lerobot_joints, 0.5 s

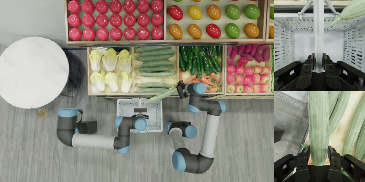R joints -188 -115 103 -84 -78 -120, 353 -386 402, 13 20 -97, 91 36 20, 37. L joints -273 -76 67 -81 -80 -93, 145 -74 395, 18 0 -98, 0 -100 0, 17. Camera 162 -51 1651, 14 0 -99, 0 -100 0
{"right_j1.pos": -188.1, "right_j2.pos": -114.8, "right_j3.pos": 103.3, "right_j4.pos": -84.5, "right_j5.pos": -77.5, "right_j6.pos": -119.9, "right_grip.pos": 44, "left_j1.pos": -273.1, "left_j2.pos": -75.6, "left_j3.pos": 67.1, "left_j4.pos": -80.9, "left_j5.pos": -79.9, "left_j6.pos": -93.2, "left_grip.pos": 20}

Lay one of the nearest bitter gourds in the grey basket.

{"right_j1.pos": -161.0, "right_j2.pos": -117.6, "right_j3.pos": 114.4, "right_j4.pos": -100.1, "right_j5.pos": -79.4, "right_j6.pos": -101.4, "right_grip.pos": 0, "left_j1.pos": -273.1, "left_j2.pos": -75.6, "left_j3.pos": 67.1, "left_j4.pos": -80.9, "left_j5.pos": -79.9, "left_j6.pos": -93.2, "left_grip.pos": 0}
